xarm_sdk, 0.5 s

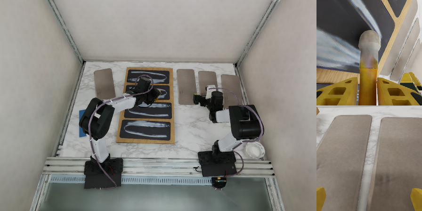R 375 -301 63, 87 6 -48, 3 -100 -7, 93. L 375 -11 92, 44 -59 -68, 34 -59 73, 20. Camera -195 44 979, 49 -5 -87, -8 -100 1
right.set_servo_cartesian([375.1, -301.0, 63.1, -171.8, -60.7, -5.7])
right.set_gripper_position(850)
left.set_servo_cartesian([374.9, -11.0, 91.7, 133.2, -3.3, 33.5])
left.set_gripper_position(182)

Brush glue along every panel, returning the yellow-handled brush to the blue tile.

right.set_servo_cartesian([375.3, -301.0, 63.4, -171.8, -60.8, -5.7])
left.set_servo_cartesian([371.9, 75.3, 81.0, 136.8, -3.0, 39.4])
left.set_gripper_position(0)
